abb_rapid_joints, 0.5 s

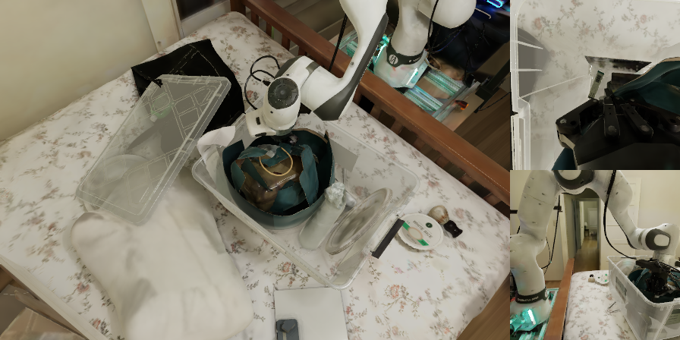R joints -5 25 4 -114 -15 127 -7, 559 -49 168, -18 -17 -97, -30 95 -11, 0. Camera 1008 339 1123, -30 -33 -89, -74 67 0
MoveAbsJ [-4.9,25.1,3.7,-113.6,-14.6,127.0,-7.1], vmax, fine, tool0;
g_MoveTo 0.4;

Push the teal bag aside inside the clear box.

MoveAbsJ [-4.5,28.3,5.4,-108.9,-9.9,126.1,-5.5], vmax, fine, tool0;
g_MoveTo 0.0;
